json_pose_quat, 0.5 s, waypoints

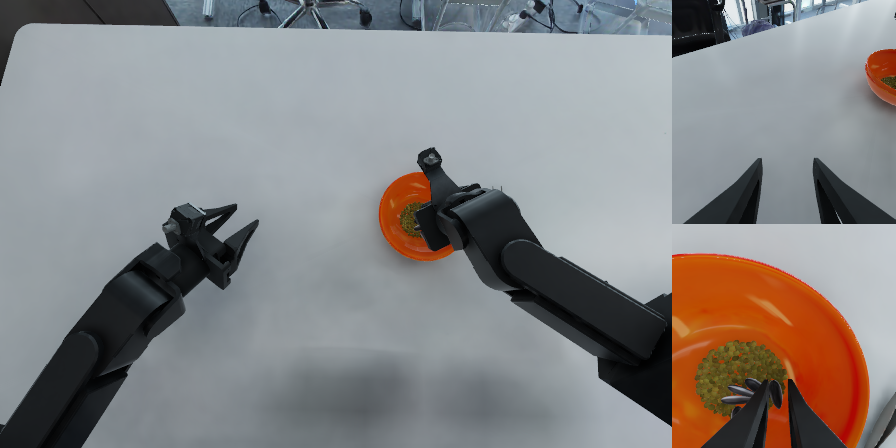R 479 -147 29, 29 1 -96, 43 -90 11, 14. L 453 165 100, 72 -51 -47, -58 -81 0, 39. Camera 349 22 552, 21 1 -98, 1 -100 0
{"right": {"position": [0.479, -0.147, 0.029], "rotation": [0.026, 0.964, 0.225, 0.142], "gripper": 0.014}, "left": {"position": [0.453, 0.165, 0.100], "rotation": [0.156, 0.817, -0.262, 0.490], "gripper": 0.039}}

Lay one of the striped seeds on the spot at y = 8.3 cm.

{"right": {"position": [0.482, -0.146, 0.027], "rotation": [0.025, 0.964, 0.223, 0.146], "gripper": 0.015}, "left": {"gripper": 0.040}}
